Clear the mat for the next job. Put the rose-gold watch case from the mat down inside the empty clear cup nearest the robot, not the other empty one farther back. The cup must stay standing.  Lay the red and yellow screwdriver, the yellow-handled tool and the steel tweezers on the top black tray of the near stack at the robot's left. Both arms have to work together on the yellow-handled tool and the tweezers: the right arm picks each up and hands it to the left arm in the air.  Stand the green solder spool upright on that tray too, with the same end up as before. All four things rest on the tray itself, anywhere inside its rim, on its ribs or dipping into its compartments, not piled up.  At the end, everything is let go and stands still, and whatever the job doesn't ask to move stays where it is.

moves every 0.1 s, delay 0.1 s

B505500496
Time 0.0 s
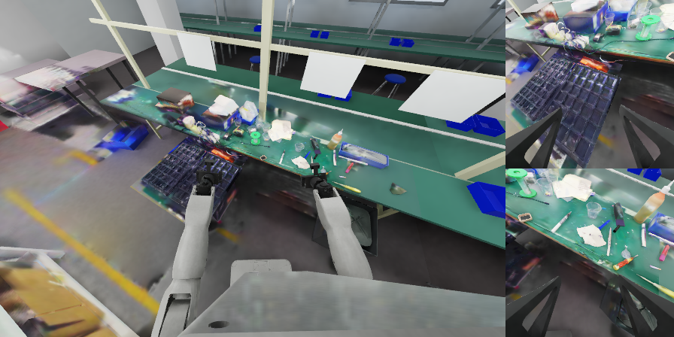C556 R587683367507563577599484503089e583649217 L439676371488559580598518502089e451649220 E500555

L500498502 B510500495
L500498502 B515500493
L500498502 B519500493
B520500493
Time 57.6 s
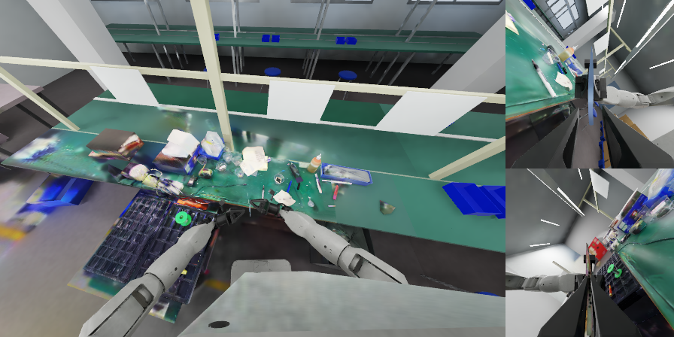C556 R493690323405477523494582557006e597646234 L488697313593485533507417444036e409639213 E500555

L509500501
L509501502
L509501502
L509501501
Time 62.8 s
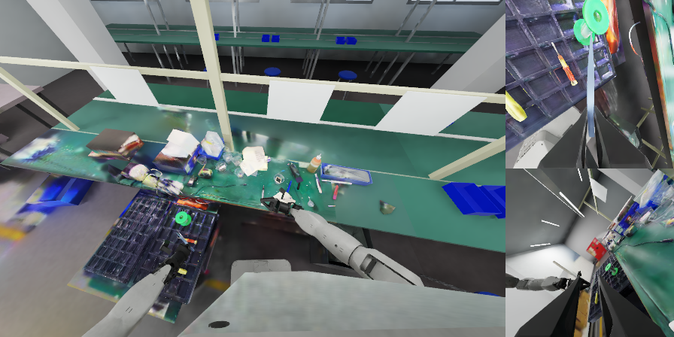C556 R508690325406477524494582557028e605643233 L405725268493588547553463576010e389608163 E500555

L466537484480475515491
L477547493481475515491
L491556500484480512491e542558534
L495562504487483511491e547558539
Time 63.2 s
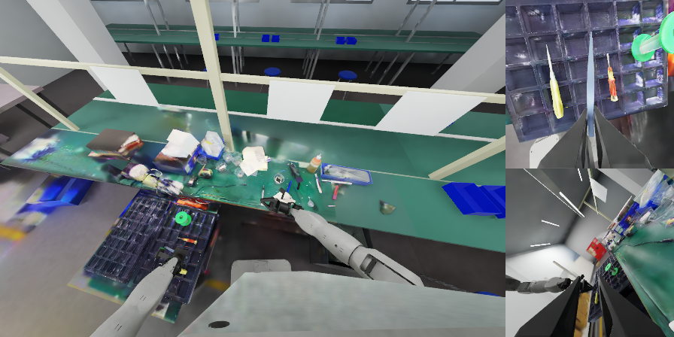C556 R508690325406477524494582557028e605643233 L394738261467592520533491594010e397619168 E500555

L498557505492488507491e540547535
L502551505495493504491e532536529
L503536505498497501491e521523520
L500520505
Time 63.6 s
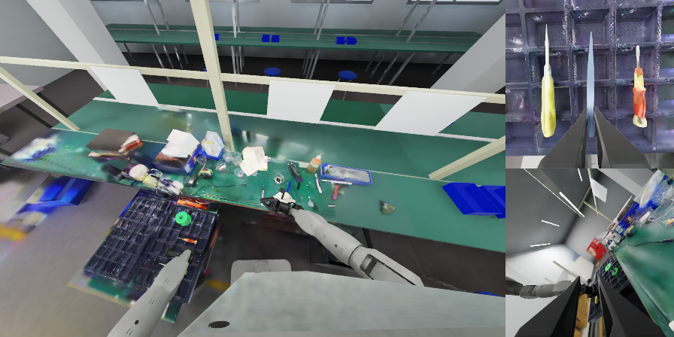C556 R508690325406477524494582557028e605643233 L395756262460591509524501597010e407631177 E500555

L497507503
L496504498
L498501499
hold
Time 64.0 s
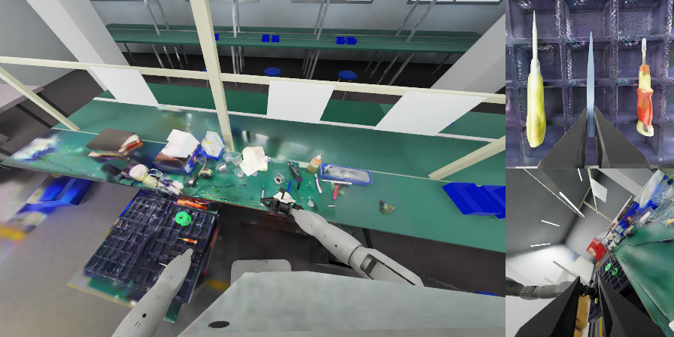C556 R508690325406477524494582557028e605643233 L394758262460591509523500597010e409633179 E500555

L498501499
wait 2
L499501500500500500520
L500501500500500500520
L500501500500500500516
hold
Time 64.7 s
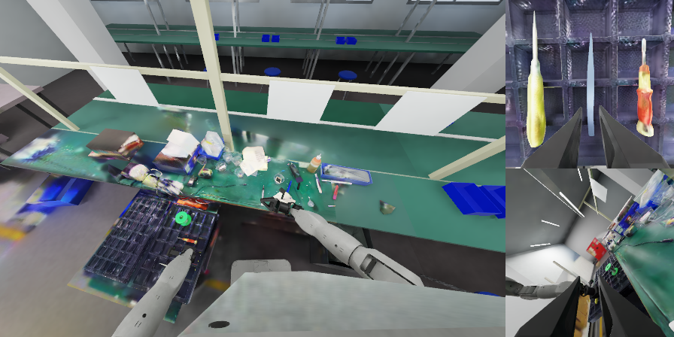C556 R508690325406477524494582557028e605643233 L394758262460591509523500597028e409633179 E500555

hold
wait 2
L500493499
L500484500
L499471501
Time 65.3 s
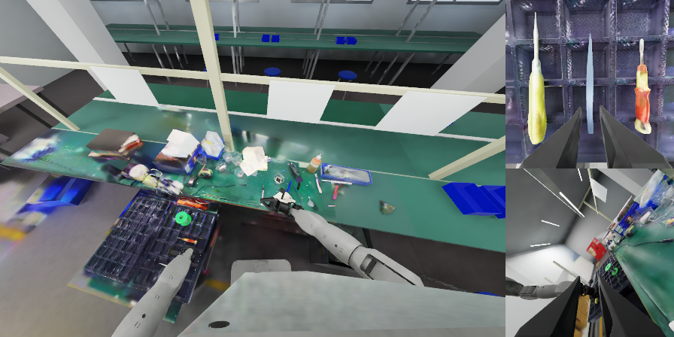C556 R508690325406477524494582557028e605643233 L395755263460591510524500597028e408631177 E500555

L497462498
L498462498
L498466497
L500476498
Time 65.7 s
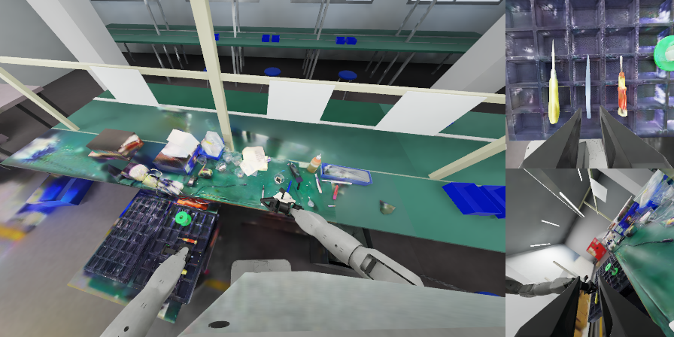C556 R508690325406477524494582557028e605643233 L394740263460591510524500597028e402626173 E500555

L500483498
L500493499
L499499498e493497501
Le495498502
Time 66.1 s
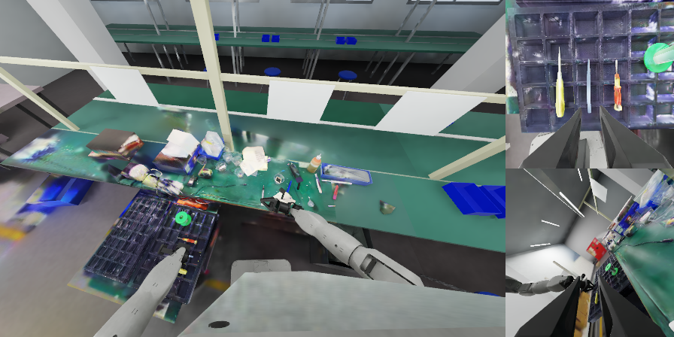C556 R508690325406477524494582557028e605643233 L394735263460591510524500597028e399623171 E500555

hold
hold
hold
hold
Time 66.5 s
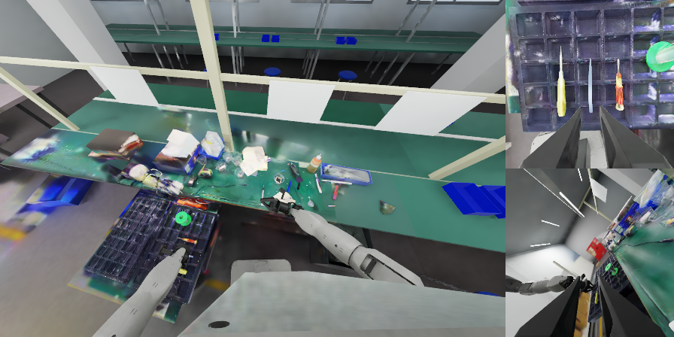C556 R508690325406477524494582557028e605643233 L394735262460591509524501597028e398622171 E500555

hold
hold
hold
hold
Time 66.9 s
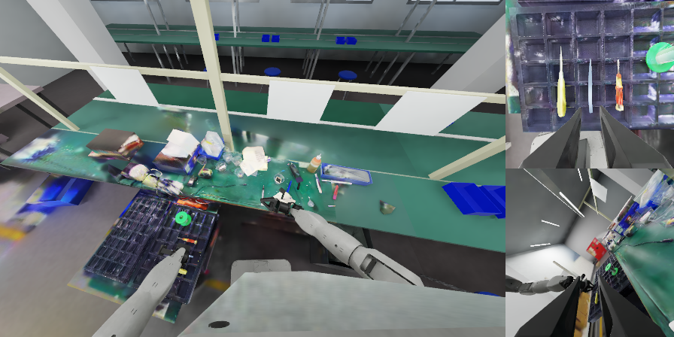C556 R508690325406477524494582557028e605643233 L394735262460591509524501597028e398622171 E500555

hold
hold
hold
hold
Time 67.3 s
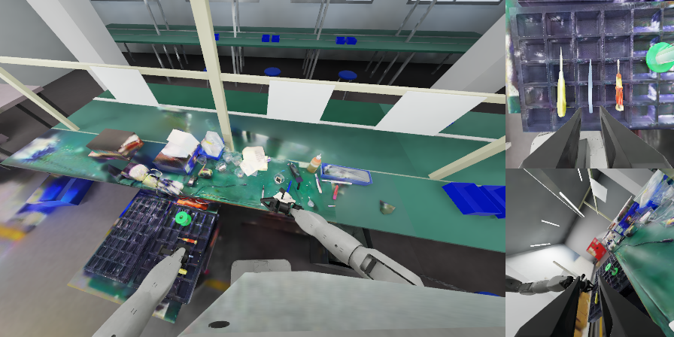C556 R508690325406477524494582557028e605643233 L394735262460591509524501597028e398622171 E500555

hold
hold
hold
hold
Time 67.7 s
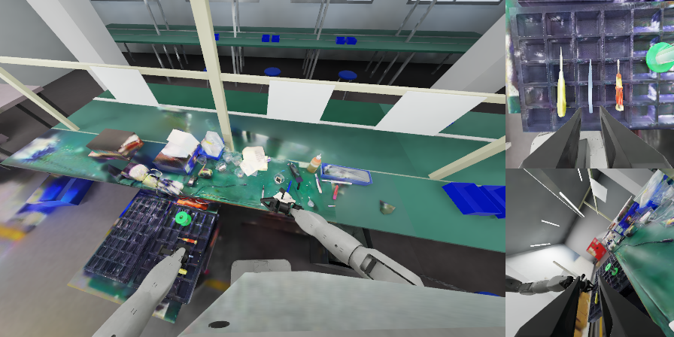C556 R508690325406477524494582557028e605643233 L394735262460591509524501597028e398622171 E500555

done
